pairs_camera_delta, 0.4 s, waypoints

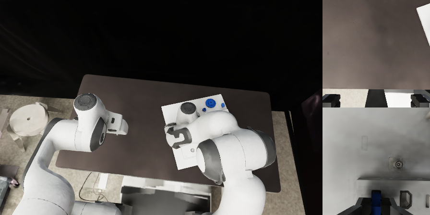R 117 128 1225, -1 45 90, 97 -21 12, 9. L -235 102 926, -1 43 90, 99 10 -4, 78. Camera 1189, 1 -44 -90

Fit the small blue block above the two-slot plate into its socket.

R: position x=+0 y=+2 z=+5 grip=-9 | L: grip=+1
